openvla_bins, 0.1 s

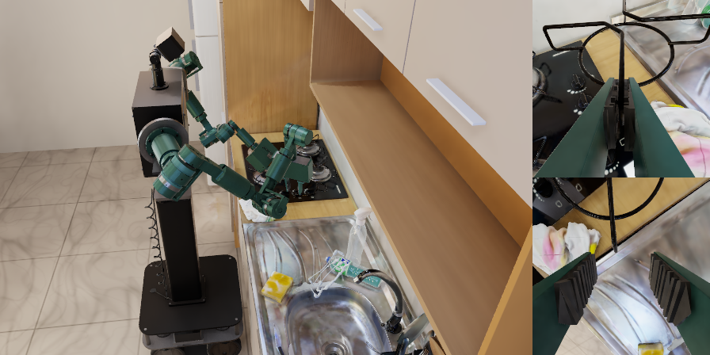R 112 46 1874, 10 73 68, 89 23 -38, 44. L 69 -12 2015, 70 70 13, -38 52 -77, 5. Camera 1273, 0 -83 -56

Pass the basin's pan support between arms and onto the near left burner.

127 129 119 129 134 131 141 120 118 143 128 110 114 0
